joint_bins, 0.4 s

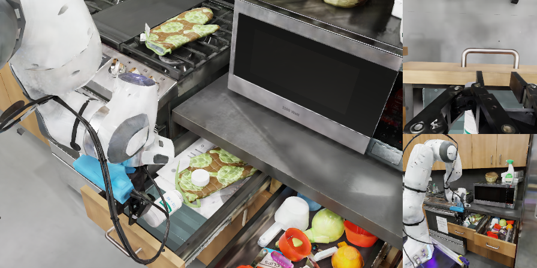R joints -36 23 37 -143 -25 147 15, 402 31 -8, -21 -2 -98, -14 99 1, 39. Camera 127 -497 746, 52 54 -66, 73 -68 2

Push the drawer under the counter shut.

177 142 57 109 46 192 190 61
